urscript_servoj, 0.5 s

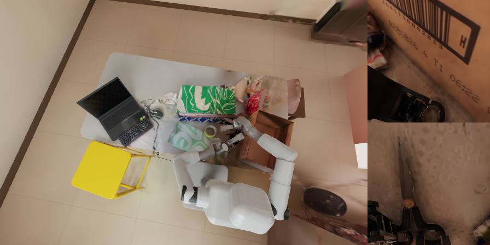R joints 99 8 -130 -65 30 38 66, 497 -131 20, 3 -28 -96, 99 16 -2, 18. L joints -36 20 68 -98 -50 38 18, 442 -129 15, 51 -64 -57, -78 -63 1, 13. Camera 149 284 1251, 27 5 -96, 16 -99 0
servoj([1.7287, 0.1320, -2.2700, -1.1319, 0.5256, 0.6626, 1.1507]) # right
rq_move(190) # right
servoj([-0.6232, 0.3411, 1.1879, -1.7023, -0.8685, 0.6622, 0.3207]) # left
rq_move(207) # left

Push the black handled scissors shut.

servoj([1.7228, 0.1315, -2.2703, -1.1307, 0.5289, 0.6583, 1.1558]) # right
rq_move(188) # right
servoj([-0.6217, 0.4300, 1.1651, -1.8051, -0.8922, 0.7159, 0.3215]) # left
rq_move(173) # left
